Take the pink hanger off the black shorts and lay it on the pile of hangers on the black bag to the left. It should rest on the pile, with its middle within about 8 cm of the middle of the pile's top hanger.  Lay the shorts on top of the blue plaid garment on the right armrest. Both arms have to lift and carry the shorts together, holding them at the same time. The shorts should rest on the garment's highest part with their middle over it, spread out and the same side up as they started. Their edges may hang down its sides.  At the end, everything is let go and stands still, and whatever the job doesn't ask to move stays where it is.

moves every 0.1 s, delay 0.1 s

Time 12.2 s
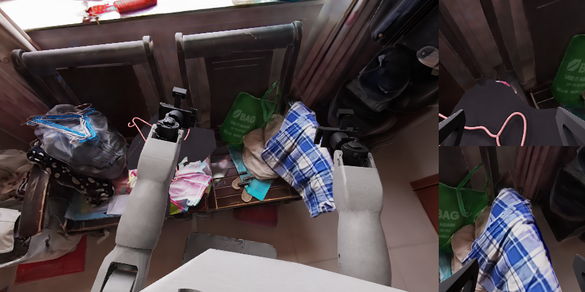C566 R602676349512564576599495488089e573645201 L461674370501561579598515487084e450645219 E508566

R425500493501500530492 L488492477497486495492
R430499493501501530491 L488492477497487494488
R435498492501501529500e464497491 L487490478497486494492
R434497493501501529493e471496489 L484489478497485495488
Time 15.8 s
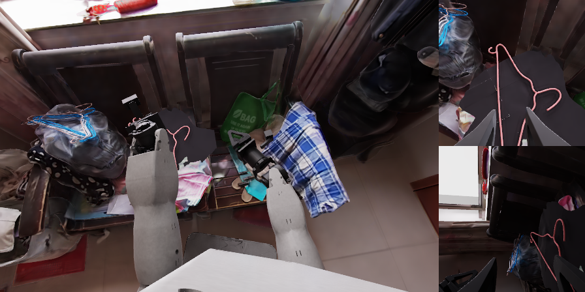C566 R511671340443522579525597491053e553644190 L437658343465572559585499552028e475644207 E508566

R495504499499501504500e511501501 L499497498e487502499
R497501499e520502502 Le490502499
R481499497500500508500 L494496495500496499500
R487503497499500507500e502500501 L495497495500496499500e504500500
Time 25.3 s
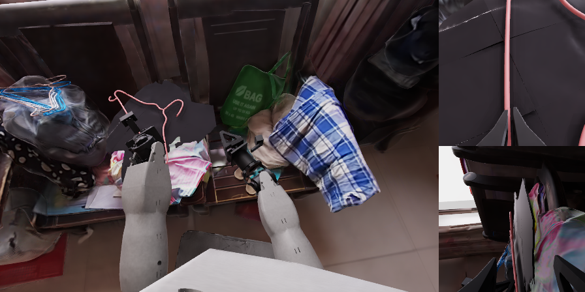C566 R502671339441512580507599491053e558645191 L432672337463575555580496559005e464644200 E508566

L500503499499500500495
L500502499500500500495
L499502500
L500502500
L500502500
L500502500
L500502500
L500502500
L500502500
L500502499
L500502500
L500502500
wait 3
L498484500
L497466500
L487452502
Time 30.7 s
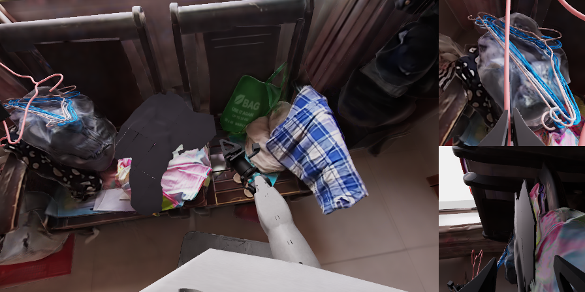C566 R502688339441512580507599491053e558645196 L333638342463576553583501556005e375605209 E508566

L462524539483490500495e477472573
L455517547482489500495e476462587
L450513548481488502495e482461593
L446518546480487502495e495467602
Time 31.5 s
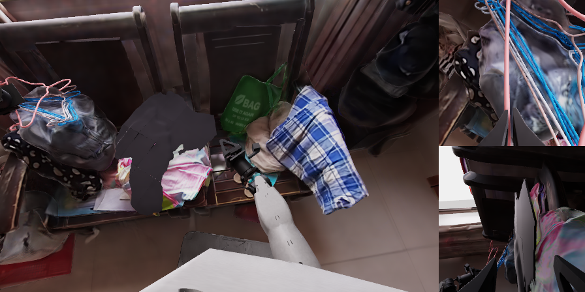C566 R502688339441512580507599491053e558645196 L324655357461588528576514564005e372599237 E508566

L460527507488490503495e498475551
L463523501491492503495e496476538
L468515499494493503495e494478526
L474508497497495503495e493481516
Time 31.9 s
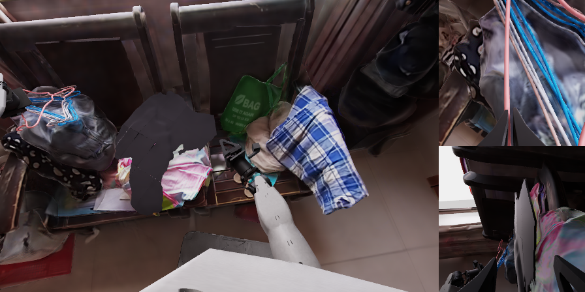C566 R502688339441512580507599491053e558645196 L319666358459590516573521566005e372595247 E508566

L482497499500497502495
L489494500
L495498500
L498500500e497496500
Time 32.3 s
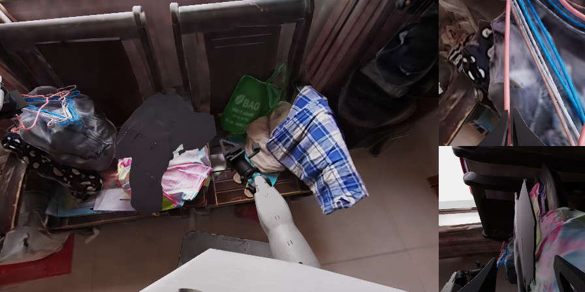C566 R502688339441512580507599491053e558645196 L314667357457589514570523568005e370591251 E508566

L498500500500500501515e497496500
L497498500500500501515
L495497500500500501512
L498501498
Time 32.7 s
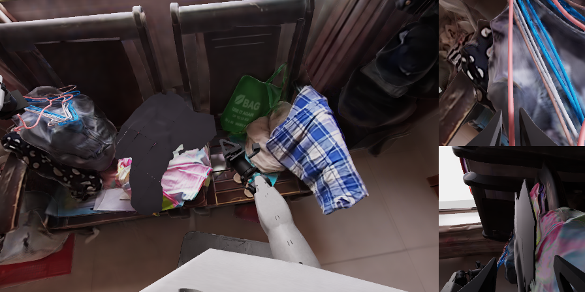C566 R502688339441512580507599491053e558645196 L314667358457589514570522568017e370590251 E508566

L500502499
L501503499
L500502499
hold
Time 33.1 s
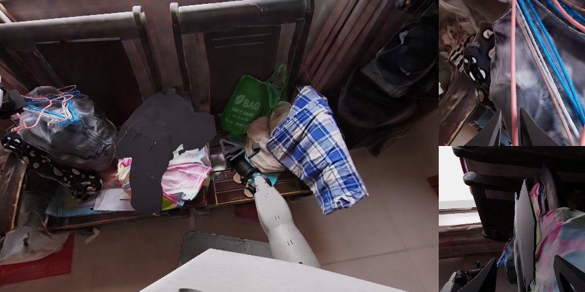C566 R502688339441512580507599491053e558645196 L314666358457589514570523568018e370589251 E508566

hold
hold
L500502500
L500502500
L500502500
L501502501
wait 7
L502490501
L504478503
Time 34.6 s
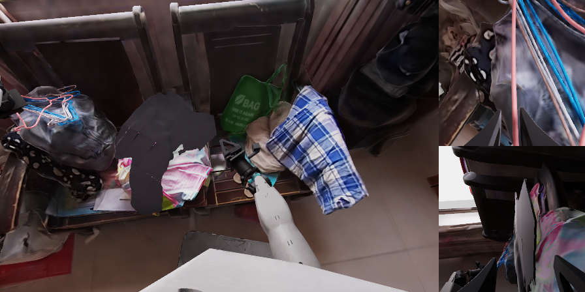C566 R502688339441512580507599491053e558645196 L314666358457589514570523568018e369588251 E508566

L509468496501503502500
L510462487502506505500e467448472
Re508502502 L514463475502510507506e459417467
Re509502502 L518459469502514510506e458377476
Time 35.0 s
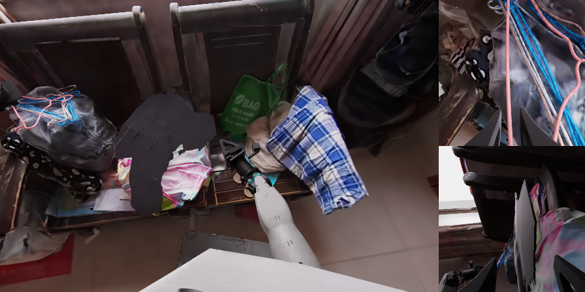C566 R502688339441512580507599491053e559645196 L317655358457588518571521567019e364581247 E508566

R501503499 L527457462503519513507e469323501
R504502501 L538454456505525515505e482305510
R503502501 L549457447506532519506e493302514
R500502500 L560460439507538522500e502304516
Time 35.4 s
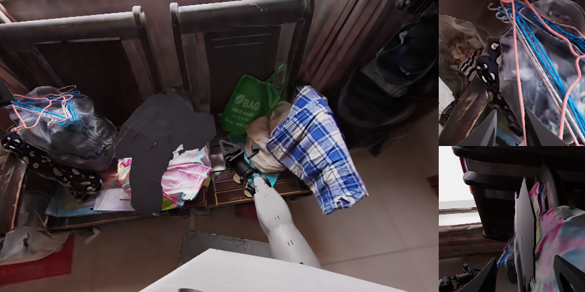C566 R502689339441512580507599491053e559646196 L318648355452584524574524562027e357562242 E508566

L570467431508545525506e510313518
L576473422509551528504e516325520
R499502499 L581478413510556531506e521340521
R499502499e507502501 L586483406510560532500e525357523
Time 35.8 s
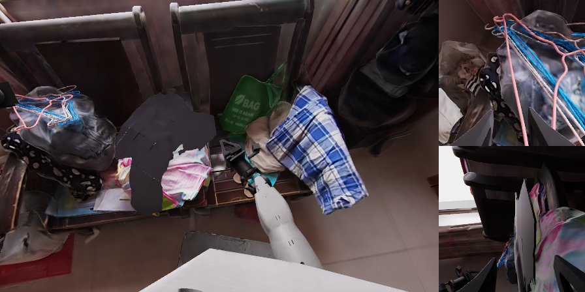C566 R502688339441512580507599491053e560646196 L325642353446575537580532551034e354542242 E508566

Re507502502 L591487402511563532506e526376525
R501502500 L596491400510565531500e526397526
R502502501 L598498404510565529506e522425525
R499502501 L597505412509563525500e515454521
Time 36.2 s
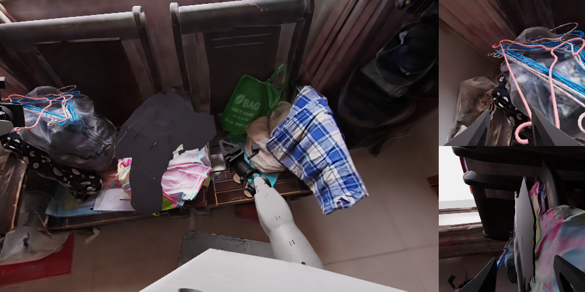C566 R501689339441512580507599490053e562646197 L336639343444555562581553525040e356523244 E508566

R498503501 L591517427507558521507e506487512
R498503502500499500500 L582525442507553518505e497515501
R498504502 L572537457508549518508
R497504502 L565546468509546518506e486559479
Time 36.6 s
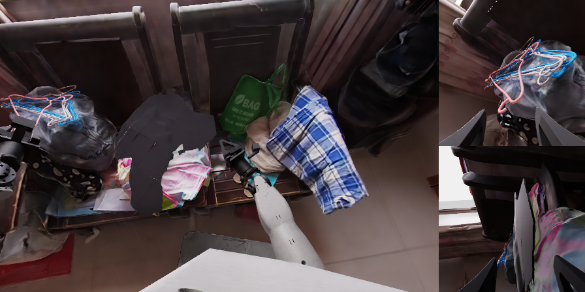C566 R502689340441512580507599490053e562646198 L354641328469540586568572491048e358518246 E508566

R497504502500499500500 L558557475509544518508e485574470
R496504501 L551562482509541519505e486583465
R496503502500498500500 L546565487510539520508e491587463
R496503502 L543565491510538521506e496588463
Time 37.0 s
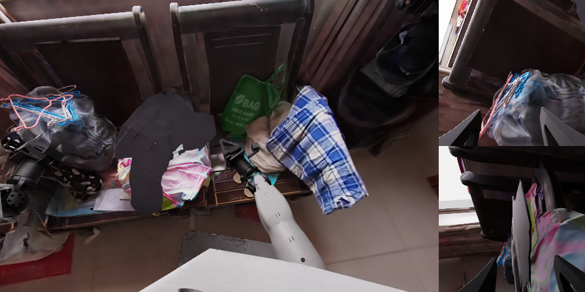C566 R502690341440513579508599490053e562646199 L369652324500530595548584473057e354533241 E508566

R496504502 L542565496511538521508e501590464
R496504503 L542564503512538521505e507591467
R495505503e504502508 L539567502511535521508e512592468
R495505503501499500500e504502509 L533574496509533521506e518592470
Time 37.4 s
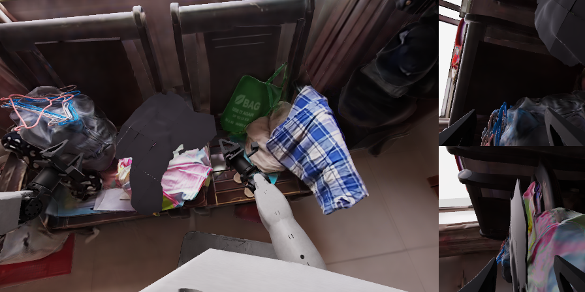C566 R501692341439513578508599490053e562646201 L380665325529522593522593471066e354554233 E508566

R495505505 L530577496508530520500e524593473
R498508506 L529577499507529518500e530594479
R496508506 L526571506506524515500e533589485
R494506506 L522565511506519512500e536583492
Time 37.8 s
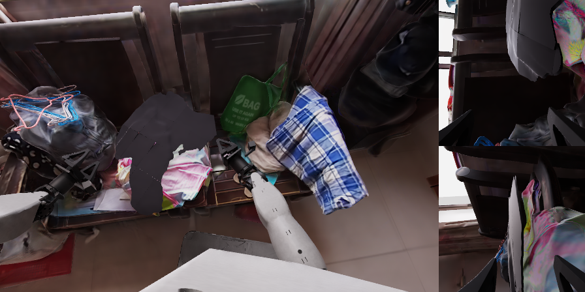C566 R499694343438513578508599490053e562646204 L387682324549523584498597475070e358574226 E508566

R493504505 L517555509504514509500e532569495
R495502504 L514544507502509506500e528555497
R496501502 L509528504501504502500e519535498
R497501501 L505512502
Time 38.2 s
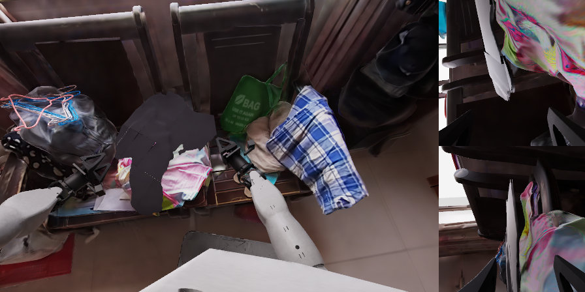C566 R498695345439513578508599490053e561646206 L391697326559525577484597481070e366592224 E508566

R497501500 L500502500
R497501500 L498500501
R498501500 L498500501
L498500501
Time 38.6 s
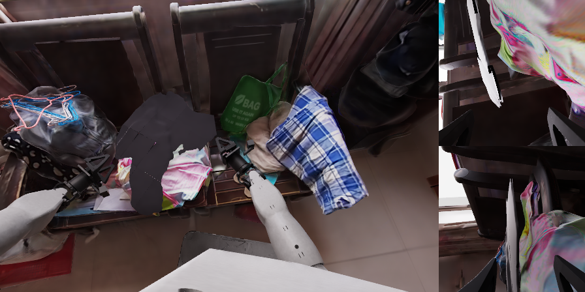C566 R498695345439512578508599491053e561646207 L393699326560525576485597480070e368596224 E508566

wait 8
R495501504 L508500511500501501500
R490501510 L515498521
R486499514499501500500 L520495529501502500500
R486497516 L522494529
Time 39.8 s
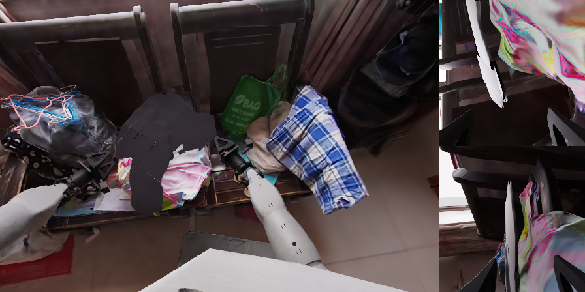C566 R496696347439513578509599490053e560646209 L393698331559526576483597480070e368596226 E508566

R486498516 L521499523
R487501517 L520501519e511517501
R489502517e499499521 L518502516e511517499
R489500516e500499521 L517504512
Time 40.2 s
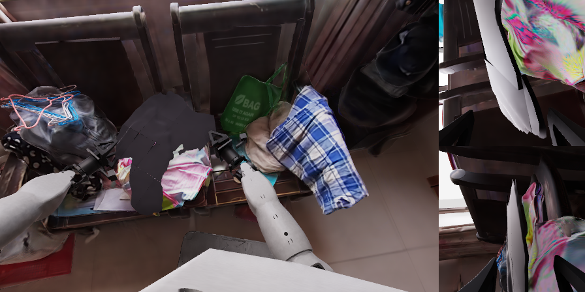C566 R490695353439514578508599489053e556645215 L399695342560525576483597482070e371600229 E508566

R495500511 L513508502
R501501507 L509506501
R502501502500501501460 L504499500500501500460
R502500500500501501460 L502495499501501500460
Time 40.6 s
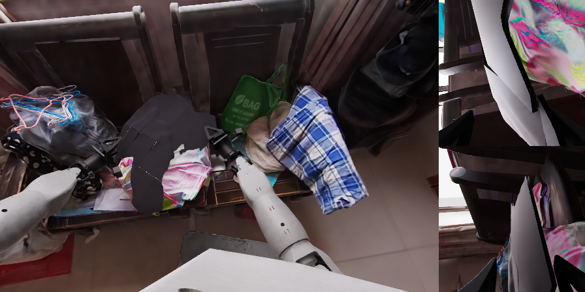C566 R487694357439513578509599491047e555644221 L403696343560524576485597481064e373603229 E508566

R502499500499500501460e510502501 L501492498501501499460e498500493
R501498499499500501481e512502501 L500489497502501498463e497499492
R500498498500499499493 L502492493501500498479
R502499498500499499493 L504495492500501499489
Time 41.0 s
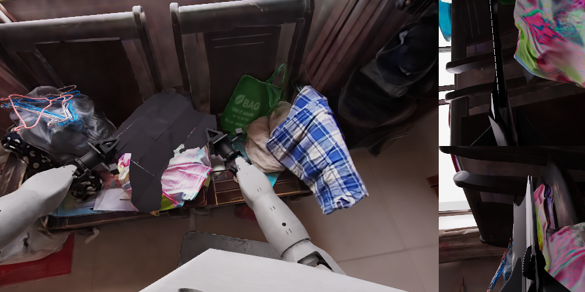C566 R487692357440512579507599490008e557644221 L402691345561521577485598484011e372601227 E508566

R501499498500499500493 L502494493500501499490
R501498499 L501494495501501499490
L502499495500501500490e500502494
L502503496e501504495
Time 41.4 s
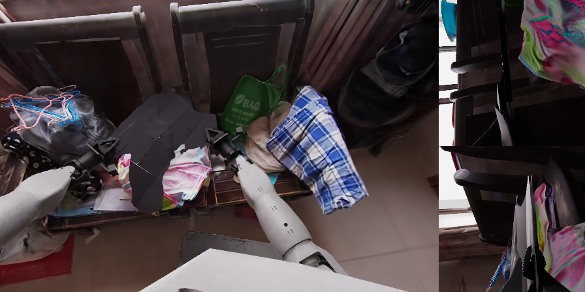C566 R487691357439512579507599491008e558644220 L402688343561520577487598485010e370599226 E508566

R502502499 L502505495
R502502499 L503504497
R502502499 L503504497
R502502500 L502504497
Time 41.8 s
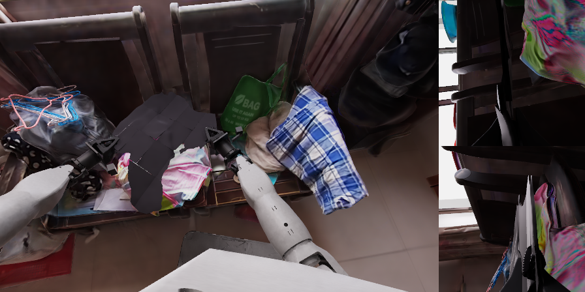C566 R487690357439512578507599491008e558644220 L402687343562520576486598485010e370599225 E508566

R501503500 L501504497
R500502500 L501503499
R500502500 L501502499
R501502500 L501502499
L500502499
R500502500 L500502500
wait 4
R500502500
R500502500
hold
hold
R501486500 L501489500502500498491
R502471499501500501493 L502477500504500497491
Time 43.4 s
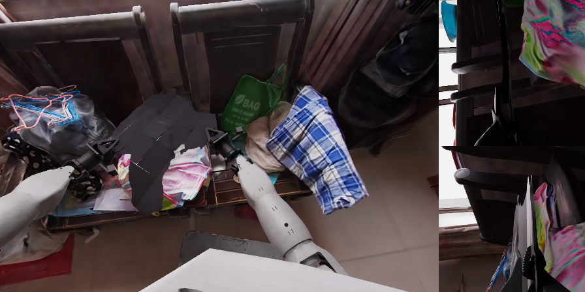C566 R487690357439513578508599490008e559644220 L403687343561520576487598485010e369598225 E508566

R514463497503501503493 L515474497504501497491
R524468495503501502493 L525474498503502498491
R536475493502501501493 L538477497502502497491e497497491
R543481491501501501493 L543479497502502497491e500502490
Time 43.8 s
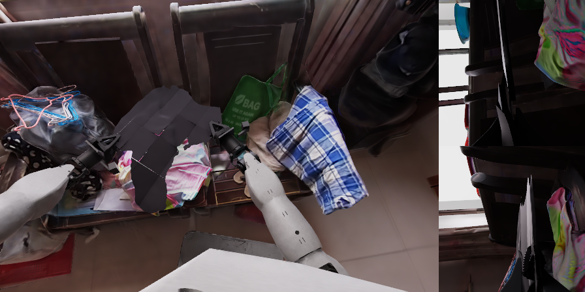C566 R494677356440509580505600493008e563645214 L409677343563515577490599489010e367594223 E508566

R551486490501502501493 L552486495502503497491
R556490490501502500493 L557491497501503498491
R561495491500503499493 L561491502502503498491
R564496493500503499493e523499480 L565490506502504498491
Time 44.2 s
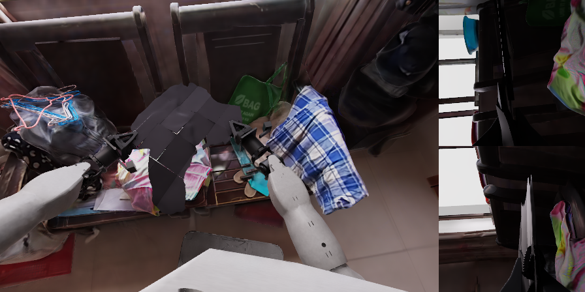C566 R514671353442507581504600494008e574645206 L429672342565512575491599491010e368596221 E508566

R565499495501504499493e520499483 L566491511502504498491
R564501497501505500493 L566493514502504498491
R564502497500504500493 L566494515502504498491
R566502498500504500493 L568495515502504497491
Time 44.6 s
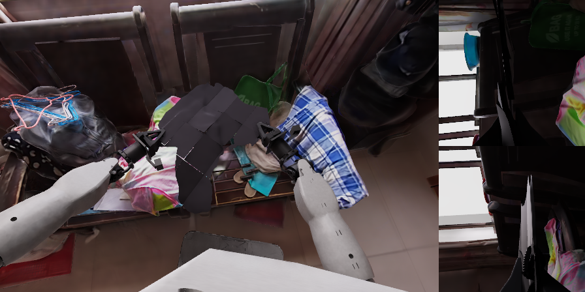C566 R539670351446507584503600493008e583644200 L454671344570512571491599492010e375606224 E508566

R567501498501504499493 L569494516502504497491
R566502498501504499493 L568494517502504498491
R566503498500504500493e515497495 L568494516502504498491
R566504498500505500493e513498497 L568495516502503498491
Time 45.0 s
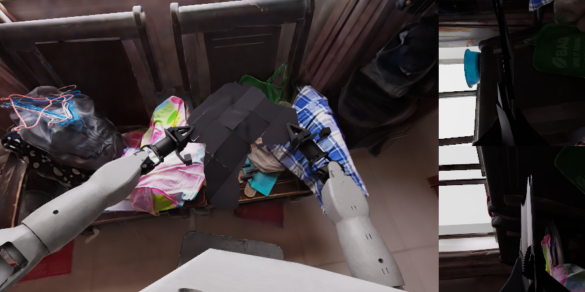C566 R566670351451507587503600494008e593642198 L480672349574511566491599493010e388619229 E508566

R565503498501505500493 L567495517502503498491
R565504498500505500493 L567496516502504498491
R566503498500504499493 L568495516501504497491
R566502499500504499493 L567494517501504497491
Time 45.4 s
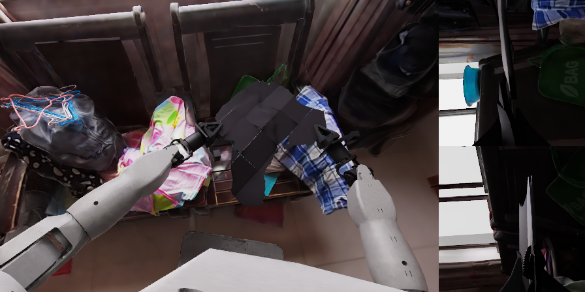C566 R591671350457506590502600494008e600640197 L506673353578510562492599494010e403629237 E508566

R563502501500504500493e517495509 L565495517502504498491
R561503501501504500493e516495511 L563496517502503498491
R557505502501504500493 L560498516501503498491
R556507502500503499493 L558501515501503498491
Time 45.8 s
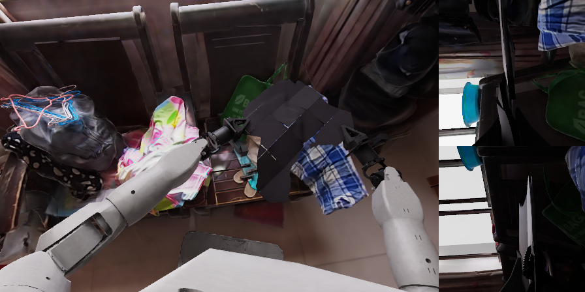C566 R616672350462506592501600494008e607637200 L531673357581508558493600495010e421635246 E508566

R553507503500503499493 L554503516501503499491
R551508504500503499493 L552503517
R549509505500503499493 L551504516501502498491
R548510505500503499493 L550505515500503498491
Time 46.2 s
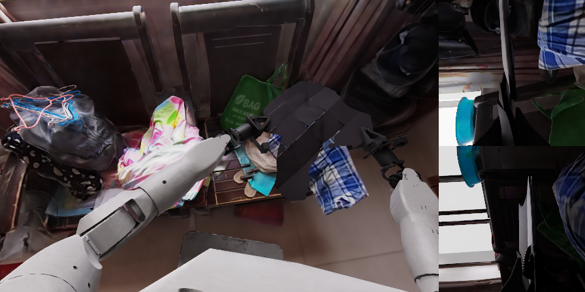C566 R636676350466506594501600494008e614634206 L551677362584509554492600496010e438638254 E508566

R547510505500503499493 L550505515500503499491
R548509505501503499493e520487528 L549504516
R543507506501503499493e519486527 L544503515501502499491
R540505505 L540502512
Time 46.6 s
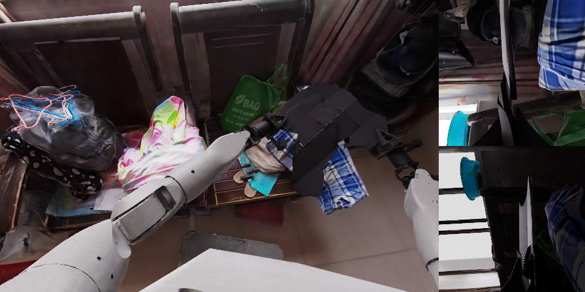C566 R653681351470506595501600494008e620630215 L569682366586509551492600496010e455637262 E508566

R528503504 L528500510501501498491
R520502504500501500493 L519499509
R509501503 L510498505
R502501502 L503498504
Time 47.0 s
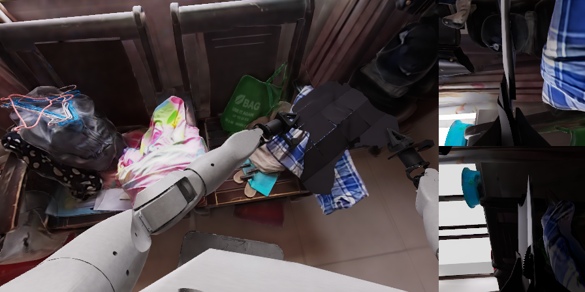C566 R664682352472506596501600494008e624626223 L580683368586507550494600496010e467634266 E508566

L499499503
L499499502
L499498502
L499499503
L499499502
hold
L500500502
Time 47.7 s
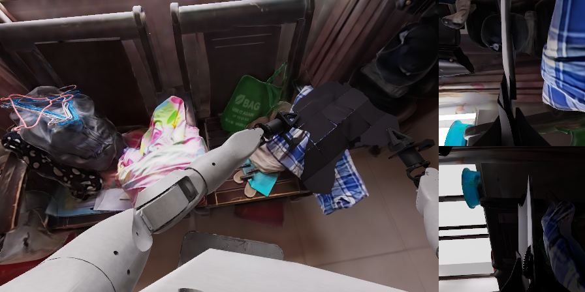C566 R664682352472506596501600495008e624625224 L580683369587507550494600497010e468634267 E508566

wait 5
R499515499 L500514500
R499528499 L499527499
R501535500 L498537500499500501491
R502533502500502500493 L499537500
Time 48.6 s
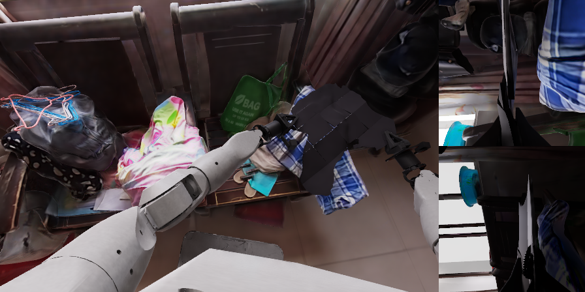C566 R664688351470505595501600495008e623625230 L580688368587506549495600497010e471633268 E508566

R503529503 L501532501500500500491
R503527504e494513529 L502528502
R502525503 L504524500
R501525501501501500493 L501527499
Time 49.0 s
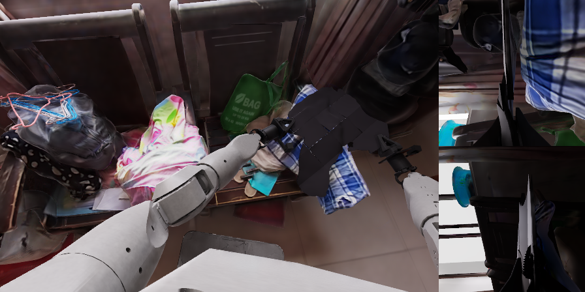C566 R663695352471505596501600495008e619621243 L579695369587505549495600498010e479630270 E508566

R501522500 L500525497500501500491
R502520499 L500523496
R503513502 L500518499
R501507505 L500514498
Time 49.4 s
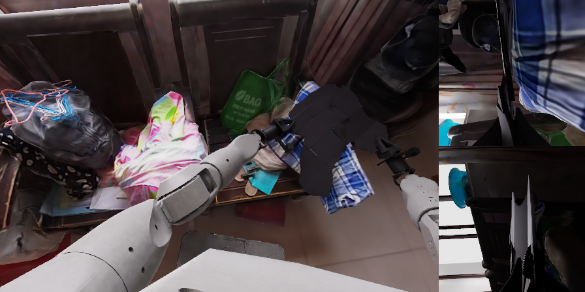C566 R663696351472504596501600496008e618620248 L580694369587502549498600498010e481629271 E508566

R502505502500500500540 L500511498499500501540
R501505500500500500540 L499511497499500501540
R501503500500500500534 L499509497499500501532
R500502501500500500514 L499507496499500501512
